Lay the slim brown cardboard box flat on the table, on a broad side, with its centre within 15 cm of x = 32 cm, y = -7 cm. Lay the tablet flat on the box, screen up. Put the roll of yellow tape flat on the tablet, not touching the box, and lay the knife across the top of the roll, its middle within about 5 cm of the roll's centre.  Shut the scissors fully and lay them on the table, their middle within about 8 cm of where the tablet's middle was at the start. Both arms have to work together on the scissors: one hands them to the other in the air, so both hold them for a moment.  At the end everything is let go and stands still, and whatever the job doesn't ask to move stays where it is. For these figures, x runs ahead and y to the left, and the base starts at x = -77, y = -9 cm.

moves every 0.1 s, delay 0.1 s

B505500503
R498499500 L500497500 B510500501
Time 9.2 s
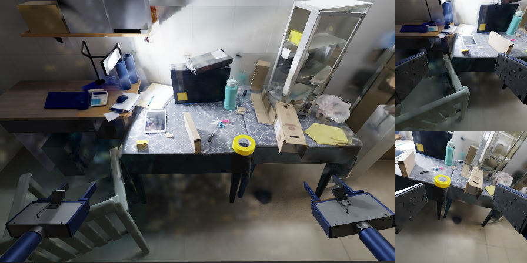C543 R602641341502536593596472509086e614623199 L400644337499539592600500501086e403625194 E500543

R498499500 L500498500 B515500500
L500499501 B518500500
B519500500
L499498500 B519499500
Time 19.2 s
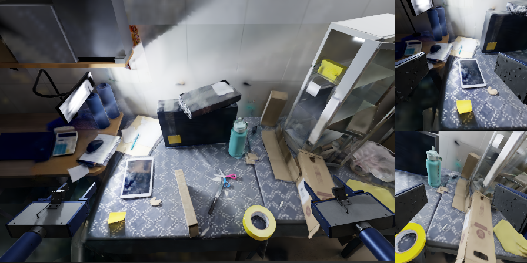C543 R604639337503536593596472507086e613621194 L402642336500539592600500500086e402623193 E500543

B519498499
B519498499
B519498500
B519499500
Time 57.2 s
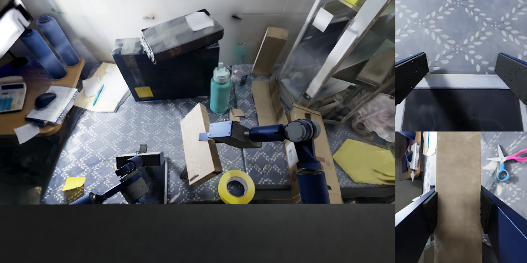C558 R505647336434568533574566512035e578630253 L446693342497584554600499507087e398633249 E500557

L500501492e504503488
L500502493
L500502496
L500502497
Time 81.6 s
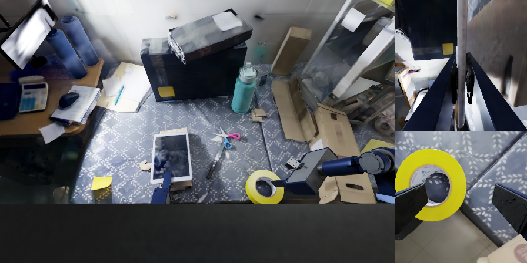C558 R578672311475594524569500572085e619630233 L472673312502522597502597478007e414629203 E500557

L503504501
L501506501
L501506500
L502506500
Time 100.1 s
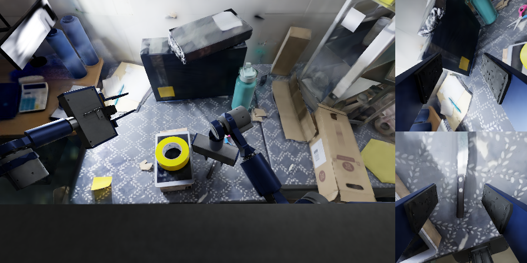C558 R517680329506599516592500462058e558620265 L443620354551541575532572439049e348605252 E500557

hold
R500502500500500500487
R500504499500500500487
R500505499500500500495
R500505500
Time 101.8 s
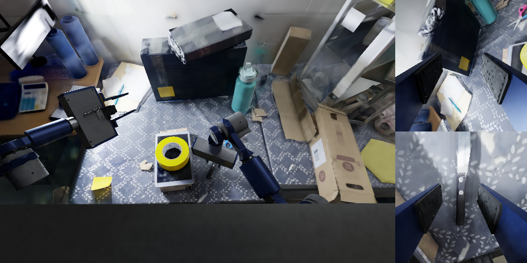C558 R517687329506598516593500462045e559621264 L443620354551541575532572439049e348605252 E500557

R500503500
R500505500
R500505500
R500505500
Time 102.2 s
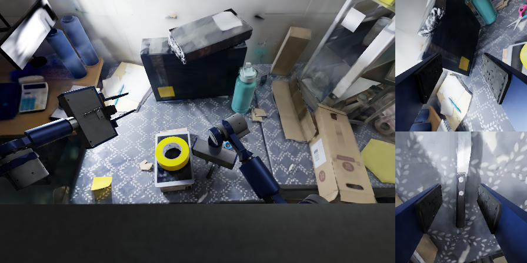C558 R517688329506598516593500462045e559621264 L443620354551541575532572439049e348605252 E500557

R500505500
R501504500
R501503500
R500503500
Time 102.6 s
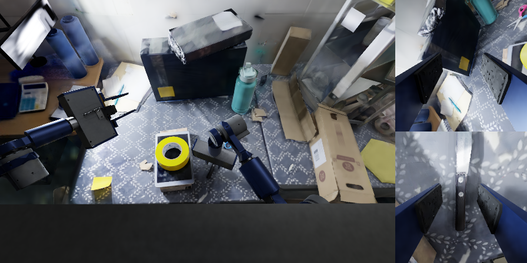C558 R517690329506598516593500462045e559621263 L443620354551541575532572439049e348605252 E500557

R500504500
R500504500
R500504500
R500503500
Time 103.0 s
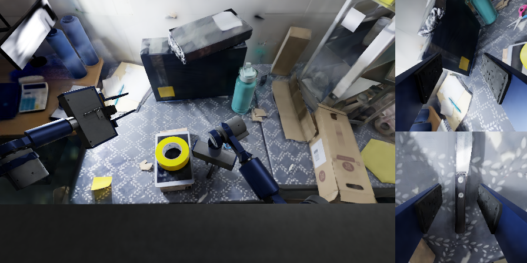C558 R517691329506598516593500462045e559621263 L443620354551541575532572439049e348605252 E500557

R500504500
R500504500
R500504500
R500504500
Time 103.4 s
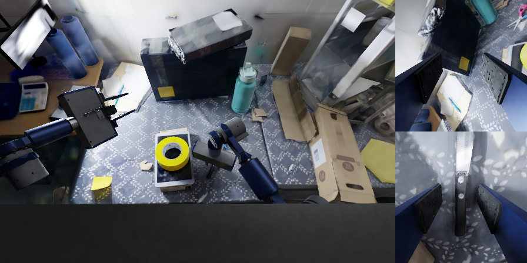C558 R517693329506598516593500462045e559621263 L443620354551541575532572439049e348605252 E500557

R500504500
R500504500
R500504500
R501504500
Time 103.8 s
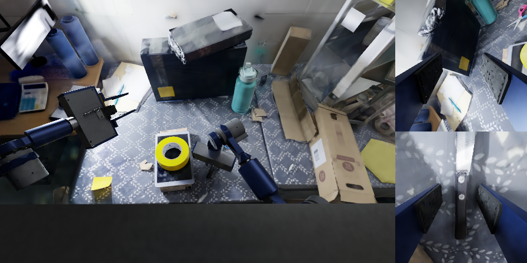C558 R517694329506599516593500462045e559621263 L443620354551541575532572439049e348605252 E500557

R500500500
R500500500
R501501500
R500499500
R501499499
R501499499
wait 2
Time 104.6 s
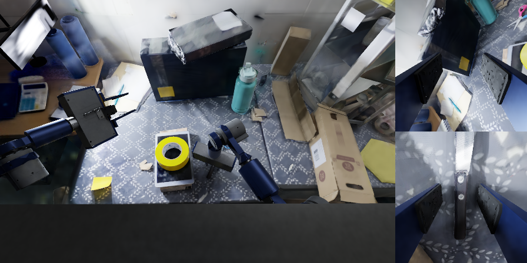C558 R517694329506599516592501462045e559621263 L443620354551541575532572439049e348605252 E500557

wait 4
R500500500500500500460
R500500500500500500460
R500500500500500500478
R500500500500500500485
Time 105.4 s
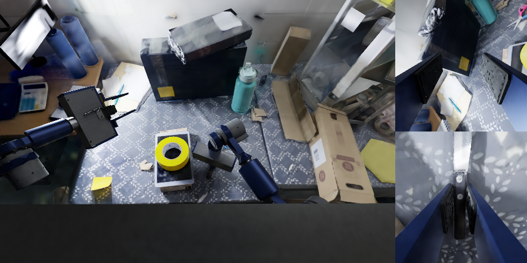C558 R517694329506599516592501462015e559621263 L443620354551541575532572439049e348605252 E500557

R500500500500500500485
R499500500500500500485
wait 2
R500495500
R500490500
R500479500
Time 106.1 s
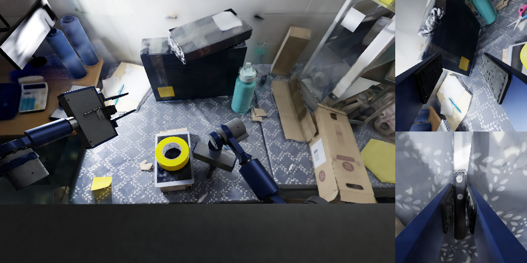C558 R517693328506599516592500461015e559621263 L443620354551541575532572439049e348605252 E500557

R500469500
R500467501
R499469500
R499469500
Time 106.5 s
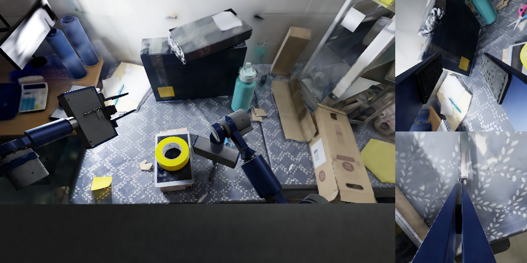C558 R518681328507599515592500461000e559620264 L443620354551541575532572439049e348605252 E500557

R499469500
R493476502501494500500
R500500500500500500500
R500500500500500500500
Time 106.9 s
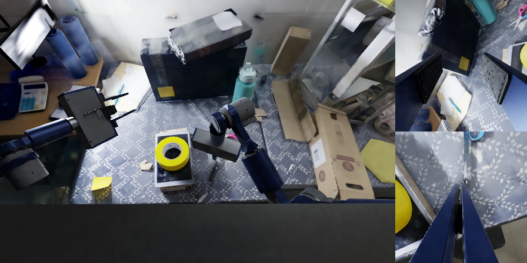C558 R517671328506598516593500464000e557618266 L443620354551541575532572439049e348605252 E500557

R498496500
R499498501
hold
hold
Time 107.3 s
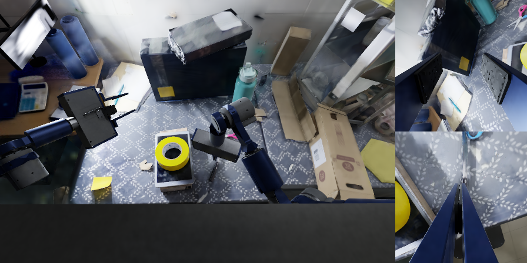C558 R517671328507599515593499464000e557618266 L443620354551541575532572439049e348605252 E500557

R501506499498500501540
R501512498497499501540
R501513498496499501521
R502512498496500501500
R502511498497500501500
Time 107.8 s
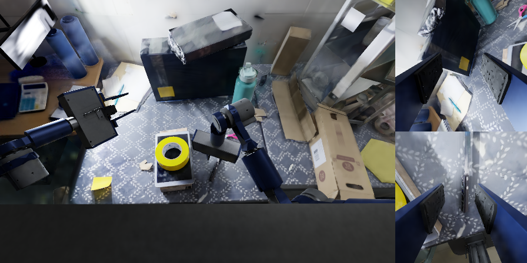C558 R517675327504599511594500465039e557618267 L443620354551541575532572439049e348605252 E500557

R501510498497499501500
R500508499
R501507499499500501500
R501507499498500501500
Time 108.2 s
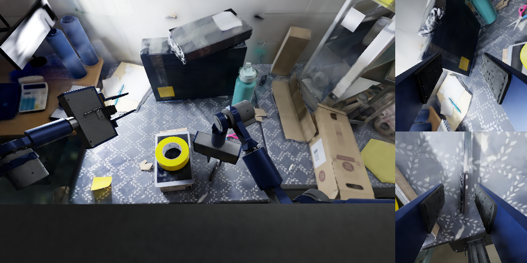C558 R517678327503600508594500466039e558619267 L443620354551541575532572439049e348605252 E500557

R501507499
R501506499498500501500
R500506499
R501505499498499500500
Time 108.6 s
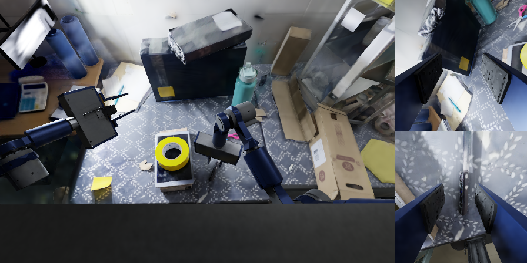C558 R517681326502600506594500466039e558619267 L443620354551541575532572439049e348605252 E500557

R501505499
R500505499499500501500
R500505499
R501505499498500500500
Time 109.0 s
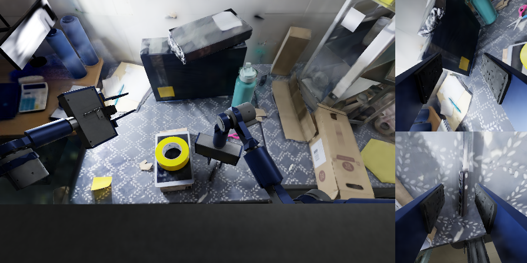C558 R518683326501600504594500467039e559619268 L443620354551541575532572439049e348605252 E500557

R501504500
R501505498
R500505499499499501500
R500505499
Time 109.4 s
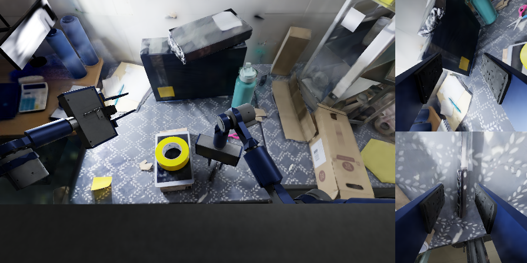C558 R518685326501600502594500467039e559619268 L443620354551541575532572439049e348605252 E500557

R501504500498500500500
R500503499
hold
hold
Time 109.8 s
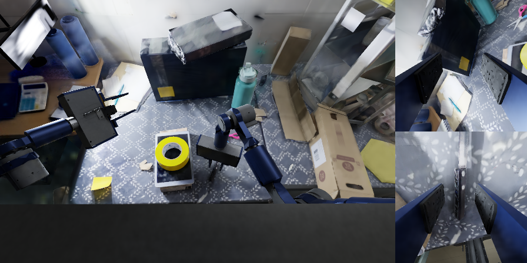C558 R519687325501600499594499467039e559619269 L443620354551541575532572439049e348605252 E500557

hold
R500502501
R500504501
R500504500
R500505500
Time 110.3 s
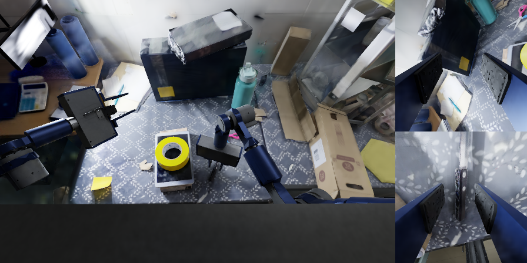C558 R518688325501600499595499467039e559619269 L443620354551541575532572439049e348605252 E500557

R500505500
R500505500
R500505500
R500505500
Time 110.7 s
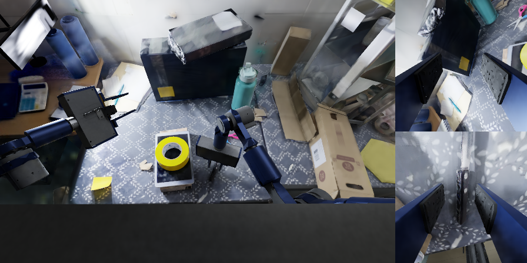C558 R518689326500600500595499467039e559619269 L443620354551541575532572439049e348605252 E500557

R500505500
R500505500
R500504500
R500504500
